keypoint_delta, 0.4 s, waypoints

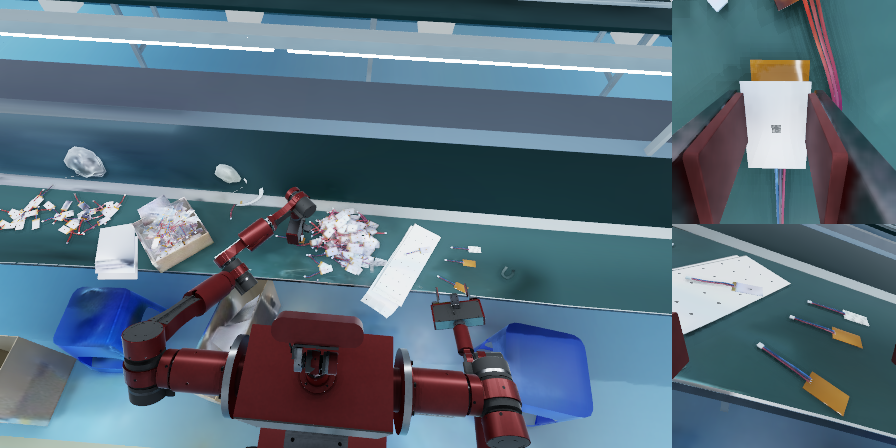R 421 1214 494, 8 35 93, 96 -29 3, 92. L -139 1303 764, 0 100 1, -17 1 -99, 26. Camera 1335, 1 84 53, 100 -1 0

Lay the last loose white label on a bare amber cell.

R500500500500500500500500500 L501504500500500504498500495
